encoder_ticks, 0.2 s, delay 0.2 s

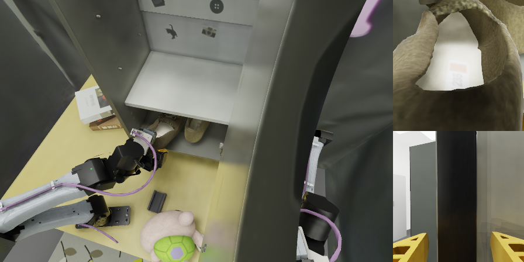R joints 157 54 46 55 55 -42, -158 -93 485, -3 91 42, 100 3 1, 49. L joints -62 51 40 -27 -26 -19, 194 94 204, 72 -42 -55, -51 -86 0, 81. Camera -153 -39 889, 50 -3 -86, -7 -100 0
3831,2661,2568,2673,2676,1570,49,1338,2625,2504,1739,1753,1833,81

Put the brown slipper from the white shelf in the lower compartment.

3831,2661,2568,2673,2676,1570,50,1402,2780,2454,2054,1704,1876,40
